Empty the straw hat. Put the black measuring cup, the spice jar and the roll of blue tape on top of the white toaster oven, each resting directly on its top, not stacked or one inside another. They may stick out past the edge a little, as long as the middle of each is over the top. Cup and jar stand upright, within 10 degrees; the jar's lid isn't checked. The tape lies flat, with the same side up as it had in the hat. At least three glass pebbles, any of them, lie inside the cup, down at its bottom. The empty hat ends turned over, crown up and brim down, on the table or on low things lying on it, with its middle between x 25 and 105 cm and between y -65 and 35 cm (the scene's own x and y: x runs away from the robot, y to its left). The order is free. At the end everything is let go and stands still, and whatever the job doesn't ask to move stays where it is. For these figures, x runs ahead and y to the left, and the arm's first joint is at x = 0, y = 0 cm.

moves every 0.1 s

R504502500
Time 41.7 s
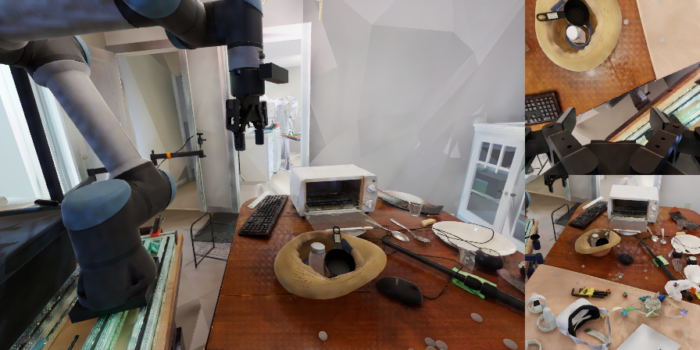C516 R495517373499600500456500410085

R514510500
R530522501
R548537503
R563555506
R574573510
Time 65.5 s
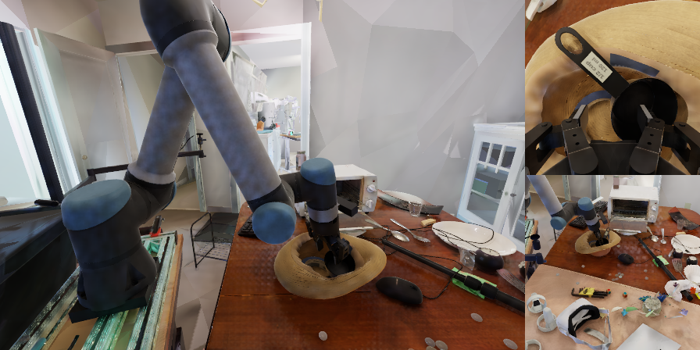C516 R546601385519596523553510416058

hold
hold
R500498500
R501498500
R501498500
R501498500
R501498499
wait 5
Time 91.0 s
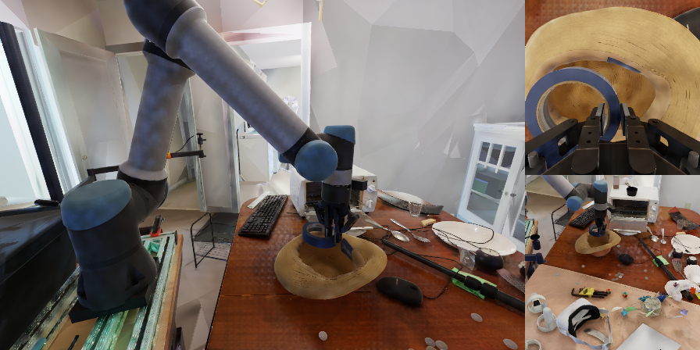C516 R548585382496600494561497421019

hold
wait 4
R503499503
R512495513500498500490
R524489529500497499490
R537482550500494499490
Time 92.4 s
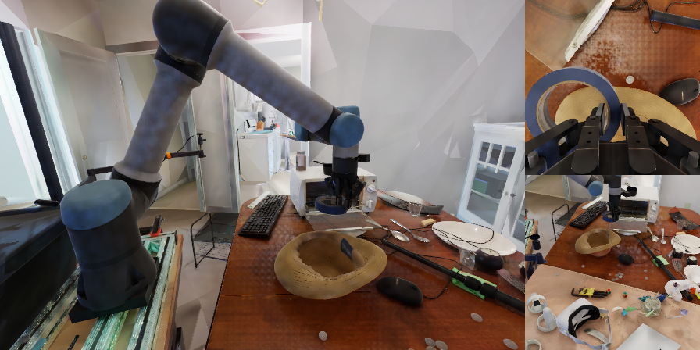C516 R566573413501600494570495428019

R526462622500489498490
R518471599500491499490
R511466613500490498490
R502464621501489498490
R499472597501492499490
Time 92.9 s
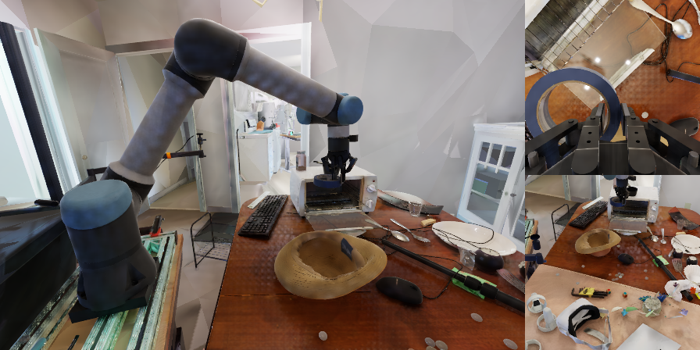C516 R571561446504600495577494436019

R491470604501491499490
R483470604501491499490
R478470603500491499490
R475474593500492499490
R478481572500494500490
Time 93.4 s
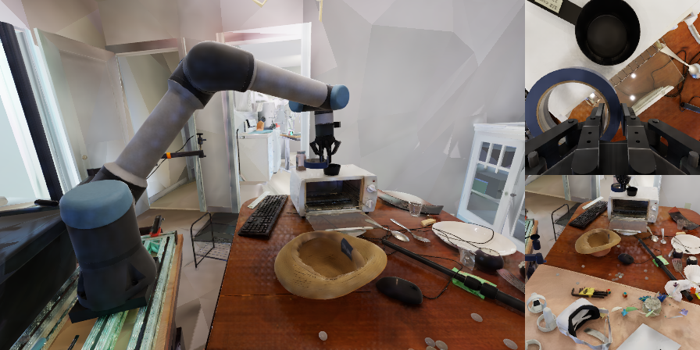C516 R567550477506600497582493443019

R484490547500496500490
R490497527
R495502513
R498504506
R499505502
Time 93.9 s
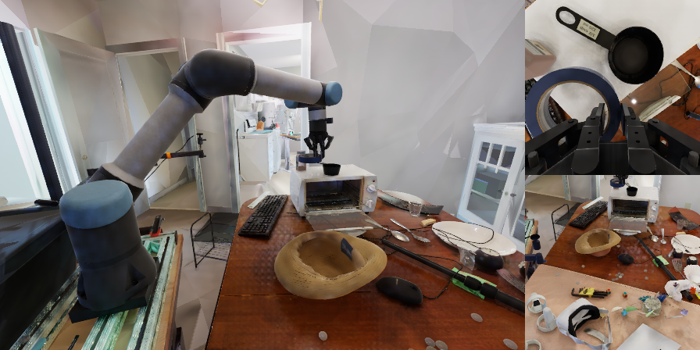C516 R564547486507600497583493445019

R500505501
R500505500
R501503499
R501502499
hold
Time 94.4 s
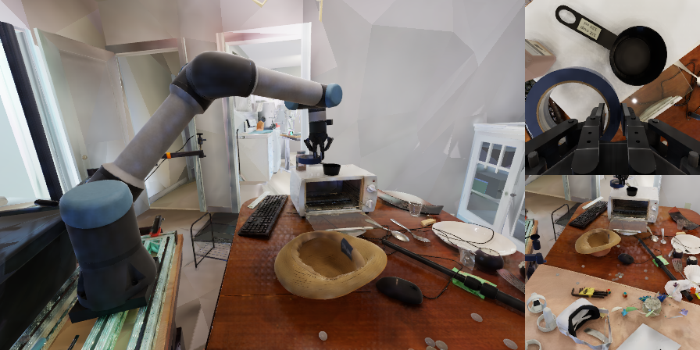C516 R563549486506600497584493446019

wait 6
R500505499
R500511499
R499516499
R499519500
R499521500
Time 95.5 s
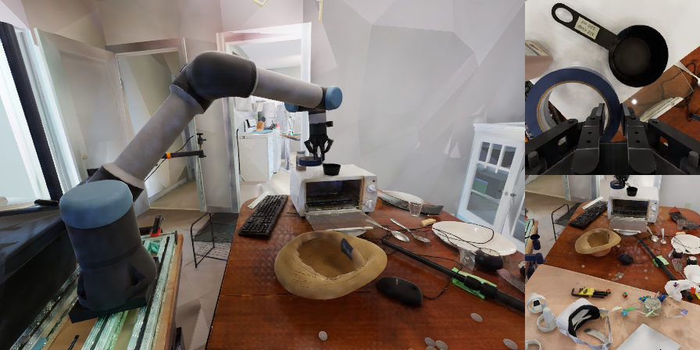C516 R564551486506600497584493445019

R499521500
R499520500
R499519500
R499517500
R499516499
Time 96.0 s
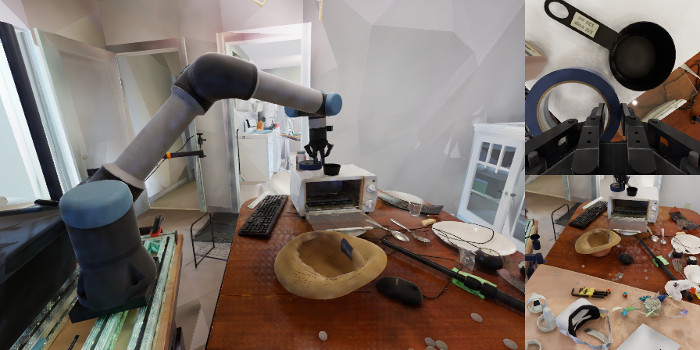C516 R564556486507600497584493445019

R499515499
R498514499
R498513500
R498511500
R499511500
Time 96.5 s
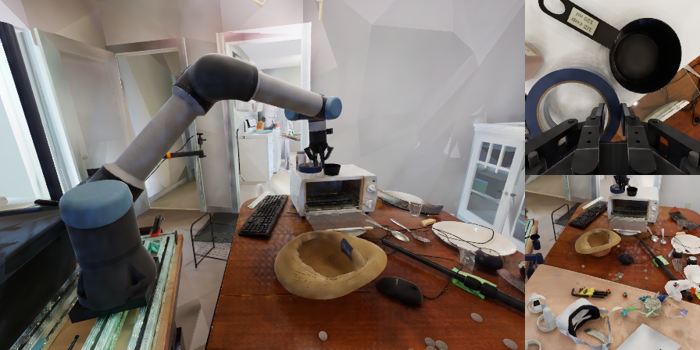C516 R564559486507600497584493445019

R499510500
R499510500
R498509500
R498508500
R498508500
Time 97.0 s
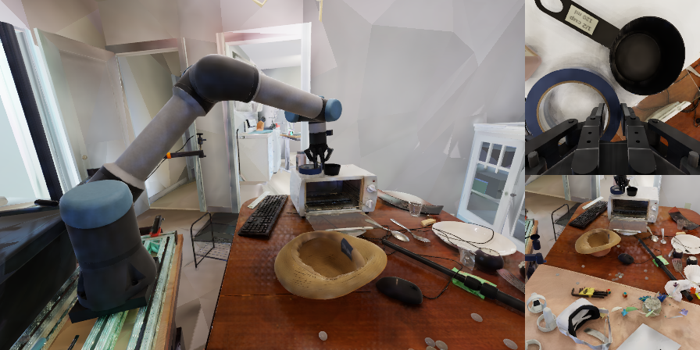C516 R564561486507600497584493445019

R498508500
R498508500
R498508500
R498508500
R498508500
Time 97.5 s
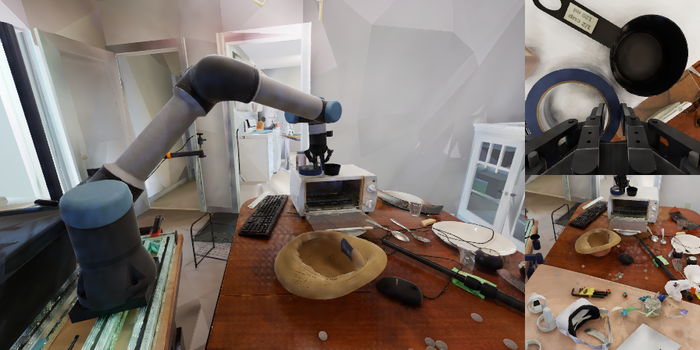C516 R564562486507600497584493445019

R498508500
R498508500
R498507500
R499507500
R499507500
